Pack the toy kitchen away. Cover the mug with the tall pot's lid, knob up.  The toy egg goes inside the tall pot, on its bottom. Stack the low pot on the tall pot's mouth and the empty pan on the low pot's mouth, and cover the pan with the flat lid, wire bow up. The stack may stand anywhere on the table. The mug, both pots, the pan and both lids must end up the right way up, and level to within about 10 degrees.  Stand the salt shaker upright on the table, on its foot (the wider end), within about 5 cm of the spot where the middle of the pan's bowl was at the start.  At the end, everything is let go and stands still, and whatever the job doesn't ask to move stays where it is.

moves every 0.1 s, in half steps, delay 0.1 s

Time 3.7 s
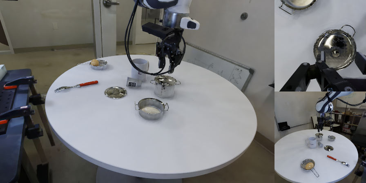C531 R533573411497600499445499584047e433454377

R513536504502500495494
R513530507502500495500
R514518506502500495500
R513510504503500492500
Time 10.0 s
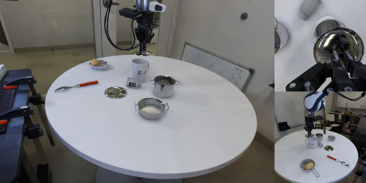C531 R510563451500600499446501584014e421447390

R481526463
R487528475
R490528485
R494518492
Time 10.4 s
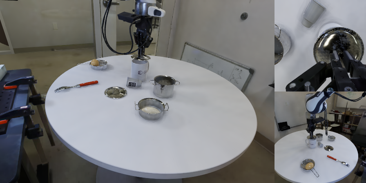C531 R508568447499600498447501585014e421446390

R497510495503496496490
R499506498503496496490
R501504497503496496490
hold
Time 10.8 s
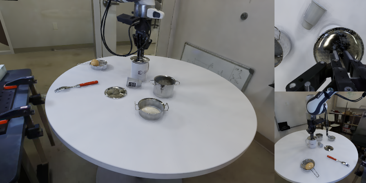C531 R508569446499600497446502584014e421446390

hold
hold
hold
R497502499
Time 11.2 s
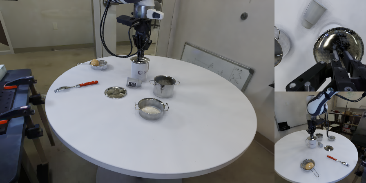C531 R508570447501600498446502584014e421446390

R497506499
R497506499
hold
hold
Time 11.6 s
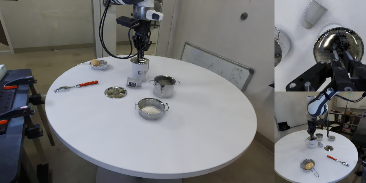C531 R508571446501600498445502584014e421446390

hold
R501498502503500501523
R501498502503500501523
R499498503501500502522
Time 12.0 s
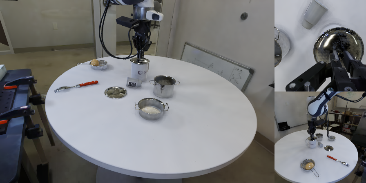C531 R508571446501600499445502584024e421446390

R497498504501500502513
R497498504
R497498504
hold
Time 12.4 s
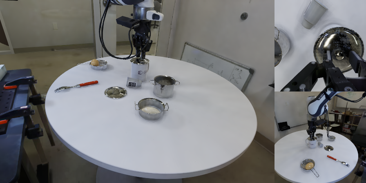C531 R508571446501600499445501583037e421446389

hold
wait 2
R493472495
R484448490
R492430479
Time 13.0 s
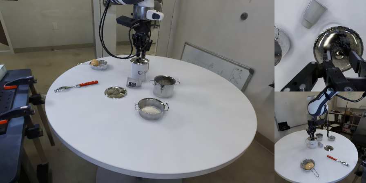C531 R509569447502600500445501584037e420445389

R498422470
R534440438
R565464411
R593508390
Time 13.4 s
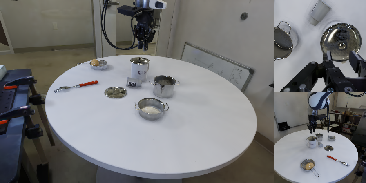C531 R513558440502600500445501583037e420442385

R611540383
R596574407500502504500
R578596433
R549604473
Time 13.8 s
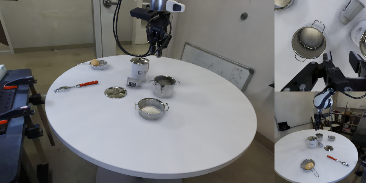C531 R526563422501600500446500584037e426446380

R531600500
R522570516
R519542520
R518520518
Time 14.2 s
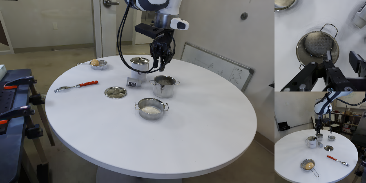C531 R528574420498600499446500584037e431452380

R517508516
R513508513
R511510512
R509512509
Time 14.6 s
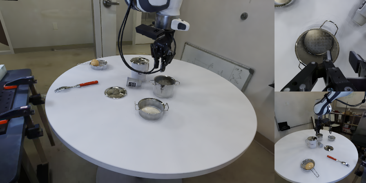C531 R529574421499600500446500584037e431454380

R509512504
R507508501
R505504497
R503500496
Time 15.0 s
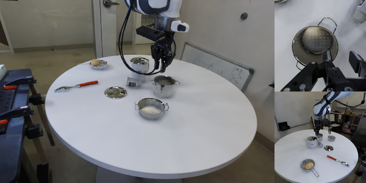C531 R530576422500600500446500584037e432455381

R501498497
R499496498
hold
hold
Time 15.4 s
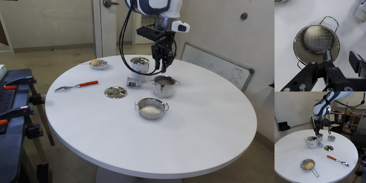C531 R530576422500600500446500584037e432456382

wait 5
R492516497
R489534496
R489548496
R492558497
R496554500
R500546500
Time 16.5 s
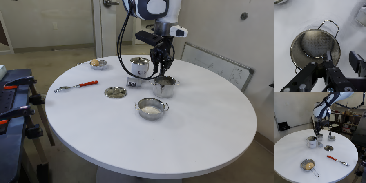C531 R529582421500600499446500584037e433457382

R501530502
R504516503
R505508502
R506504504
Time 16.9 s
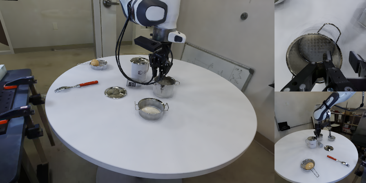C531 R528585421499600499446500584037e433459382

R505504502
R505504502
R504506503502500499464
R504506503502500499464
R503506501500500500468
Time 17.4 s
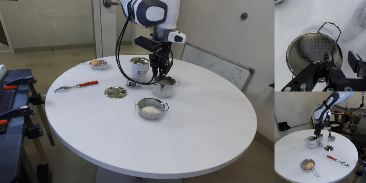C531 R528585421500600500446500584024e434460382

R503504501500500500477
R503502501500500500486
R501500502500500500495
hold
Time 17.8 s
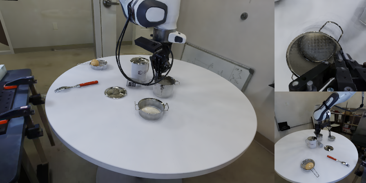C531 R529586421500600500446500584003e434460382

hold
R489480496
R481460494
R493444486
R500432478
R513446464
R522468451
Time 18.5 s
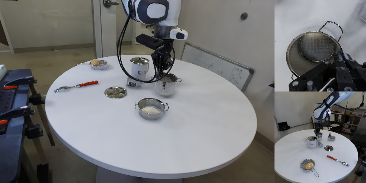C531 R531581421502600501446501584003e433459381

R519500457
R512526471
R503528487
R497520499
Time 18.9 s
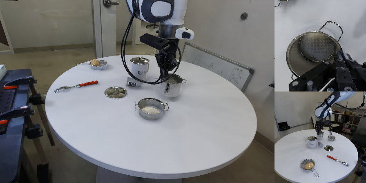C531 R534582415501600500446501584003e435459379

R499506503
R500494504
R500488504
R496490502
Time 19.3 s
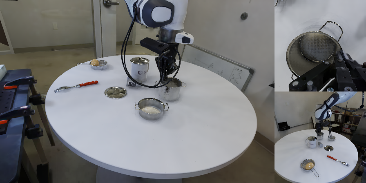C531 R535584415501600500446501584003e435461380

R494494501
R493496499
R493498499
R495498498
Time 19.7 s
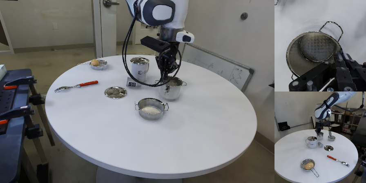C531 R534583416500600500446500584003e435461380

R497498499
R497498499
R497498499
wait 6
R498506496497500499497
R498514496496500497497
R498518496
R500520496
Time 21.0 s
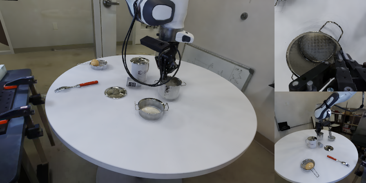C531 R534584416500600499445500584003e435461380

R504516494
R508514494
R511512495
R512512494497500495497
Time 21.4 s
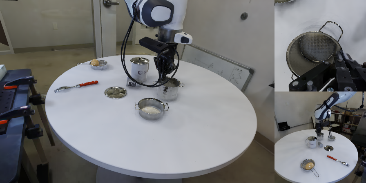C531 R533585416499600499445500584003e435461380

R512510494497500495527
R512508494497500495527
R512508496497500495524
R510510497498502496515
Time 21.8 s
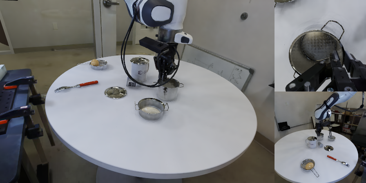C531 R533585416500600499445501583024e435461380

R508510498498502496507
R508510498
R508510498
R507510501
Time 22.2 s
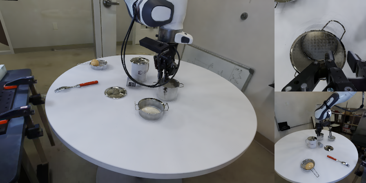C531 R533585415500600498445501583030e435462380

R504508500
R504504500
hold
hold
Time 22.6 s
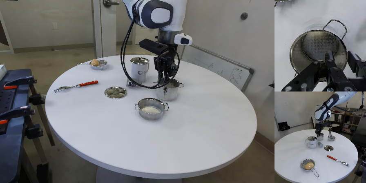C531 R534586415501600498445502584030e435462381

R503498501
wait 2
R493472499
R484446495
R482416496
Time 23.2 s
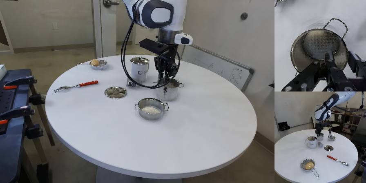C531 R535585415502600498446503584030e435461380

R478394496
R446394514498484505540
R418404533496468506540
R371426568497450508540
